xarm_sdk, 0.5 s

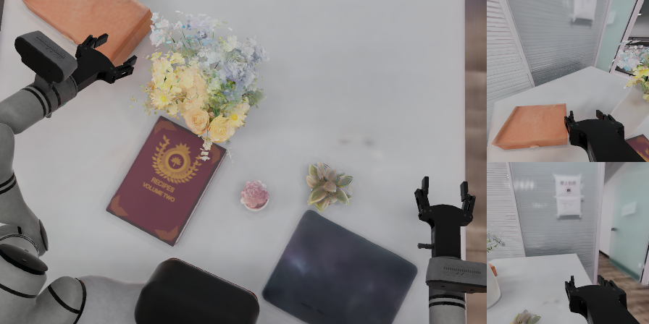R 419 -319 206, 93 27 -27, 27 -96 -2, 64. L 421 327 204, 78 -21 -59, -26 -97 0, 64. Camera 133 -51 1344, 16 7 -98, 39 -92 0
right.set_servo_cartesian([419.1, -319.4, 206.3, -176.6, -74.5, 12.6])
right.set_gripper_position(850)
left.set_servo_cartesian([420.7, 327.4, 203.5, 180.0, -53.9, -15.1])
left.set_gripper_position(850)

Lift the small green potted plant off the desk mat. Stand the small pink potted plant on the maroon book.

right.set_servo_cartesian([404.6, -301.7, 181.2, -177.5, -73.9, 19.4])
left.set_servo_cartesian([397.1, 284.0, 180.7, 179.3, -54.5, -22.1])
